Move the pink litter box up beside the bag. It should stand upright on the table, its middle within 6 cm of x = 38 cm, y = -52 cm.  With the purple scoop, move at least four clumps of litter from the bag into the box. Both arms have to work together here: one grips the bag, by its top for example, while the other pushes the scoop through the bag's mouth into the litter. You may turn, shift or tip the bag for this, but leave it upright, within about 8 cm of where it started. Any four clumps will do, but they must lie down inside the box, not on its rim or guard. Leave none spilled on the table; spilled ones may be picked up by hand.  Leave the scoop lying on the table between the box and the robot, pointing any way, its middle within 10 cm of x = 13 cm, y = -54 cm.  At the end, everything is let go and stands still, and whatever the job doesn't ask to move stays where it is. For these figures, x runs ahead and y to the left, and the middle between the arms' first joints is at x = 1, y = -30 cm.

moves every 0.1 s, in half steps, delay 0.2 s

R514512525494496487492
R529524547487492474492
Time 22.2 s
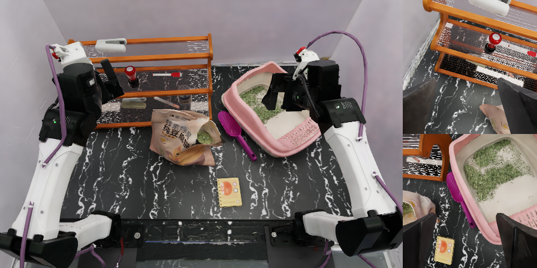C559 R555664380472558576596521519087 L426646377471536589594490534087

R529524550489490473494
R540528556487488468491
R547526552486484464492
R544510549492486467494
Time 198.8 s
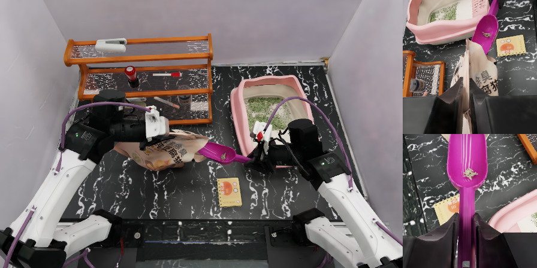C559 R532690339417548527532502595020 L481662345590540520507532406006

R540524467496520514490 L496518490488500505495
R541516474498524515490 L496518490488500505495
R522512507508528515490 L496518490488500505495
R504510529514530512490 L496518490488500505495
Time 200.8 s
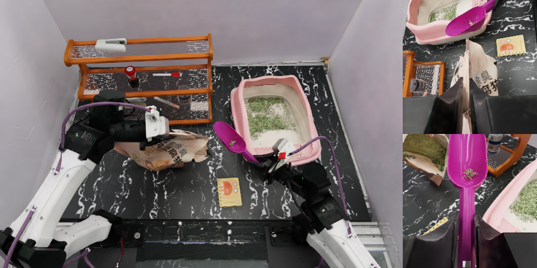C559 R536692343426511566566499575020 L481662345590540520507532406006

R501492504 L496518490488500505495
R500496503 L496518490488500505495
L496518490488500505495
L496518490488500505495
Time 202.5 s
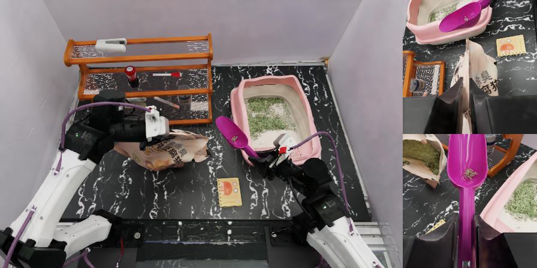C559 R537688346428515568569499573020 L481662345590540520507532406006

R531508472467482449490 L496518490488500505495
R530508465464478449490 L496518490488500505495
R530506459463476450490 L498518489487500504495
R529502457463472453490 L496518490488500505495
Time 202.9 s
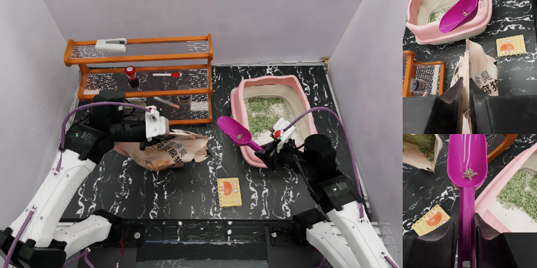C559 R541683346432538562565493576020 L481662345590540520507532406006

R528500453462470456490 L496518490488500505495
R519496453462468461490 L496518490488500505495
R512490454463468466490 L496518490488500505495
R502486455466466469490 L496518490488500505495
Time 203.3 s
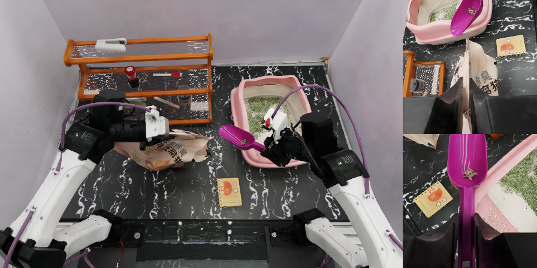C559 R544680345437562548555492583020 L481662345590540520507532406006

R495484456467464470490 L496518490488500505495
R491486457467462470490 L496518490488500505495
R494484457469462472490 L496518490488500505495
R503492462477474478490 L496518490488500505495
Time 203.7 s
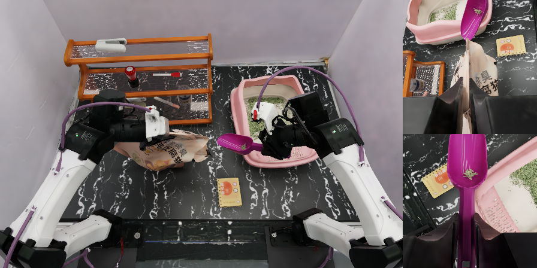C559 R542678344442577528542498591020 L481662345590540520507532406006

R512500462484484485490 L496518490488500505495
R519504461489492491490 L498518489488500505495
R517498468492494494490 L496518490488500505495
R514496474494496497490 L496518490488500505495
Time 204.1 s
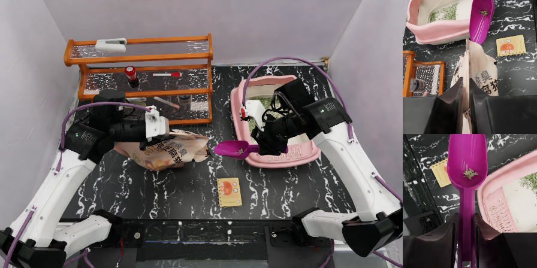C559 R540676342447584514531504595020 L481662345590540520507532406006

R511494476497496497490 L498518489488500505495
R509494481 L496518490488500505495
R506494486 L496518490488500505495
R505494493 L496518490488500505495
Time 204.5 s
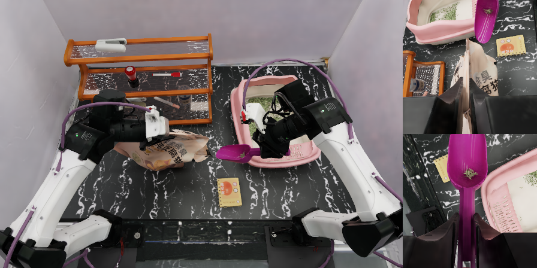C559 R541677340448585511529506595020 L481662345590540520507532406006

L496518490488500505495
L496518490488500505495
L496518490488500505495
L496518490488500505495
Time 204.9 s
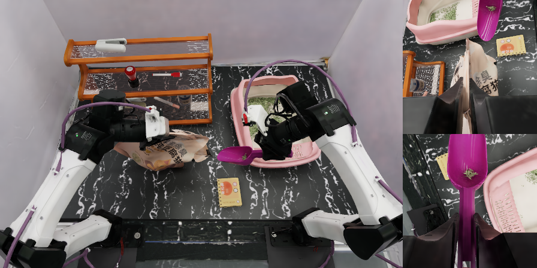C559 R542676338448585511528505596020 L481662345590540520507532406006

L498518489488500505495
L496518490488500505495
L496518490488500505495
L498518489488500505495
L498518489488500505495
L496518490488500505495
L498518489487500504495
L498518489487500504495
L496518490488500505495
L496518490488500505495
R491500502500504500490 L496518490488500505495
R487498504500506500490 L496518490488500505495
R483498505501510499490 L496518490488500505495
R487500504501510499490 L496518490488500505495
R487500506501510499490 L496518490488500505495
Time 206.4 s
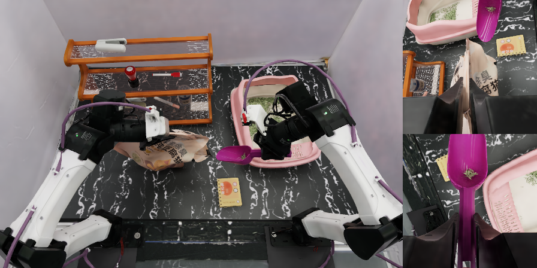C559 R541676338448585511529505596020 L481662345590540520507532406006

R488500508501510499490 L496518490488500505495
R486500505501510499490 L496518490488500505495
R486502505501510499490 L496518490488500505495
R486502505501510499490 L496518490488500505495
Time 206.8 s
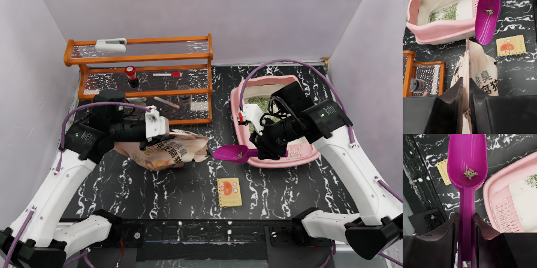C559 R539675339448584513531504595020 L481662345590540520507532406006

R484504506503510497490 L496518490488500505495
R483504505502510496490 L496518490488500505495
R486506505502510496490 L498518489488500505495
R487506506499510496490 L496518490488500505495
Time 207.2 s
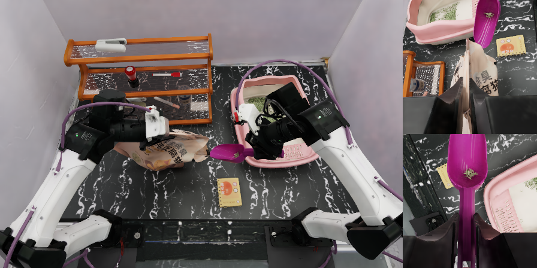C559 R536675339448584515532503595020 L481662345590540520507532406006

R488504508500510494490 L496518490488500505495
R485504508499508493490 L498518489488500505495
R485500508499508493490 L496518490488500505495
R485496511500508494490 L496518490488500505495
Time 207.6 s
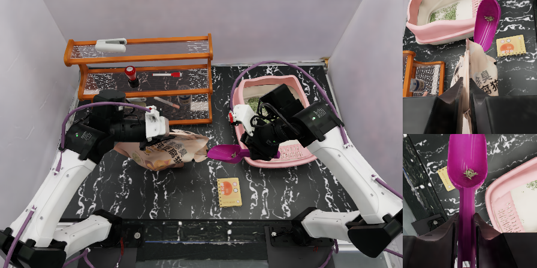C559 R534676338450585515534503594020 L481662345590540520507532406006

R485494511500508494490 L498518489488500505495
R485496508500506494490 L496518490488500505495
R484496506502506493490 L496518490488500505495
R491498505500506494490 L498518489488500505495
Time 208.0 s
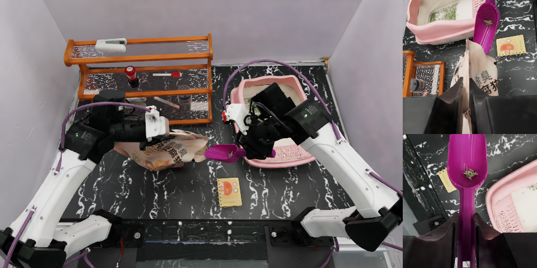C559 R531676339452587515535503594020 L481662345590540520507532406006

R491498505500508494490 L496518490488500505495
R491498505500508494490 L496518490488500505495
R488498505499508493490 L498518489487500504495
R487498504499506493490 L496518490488500505495
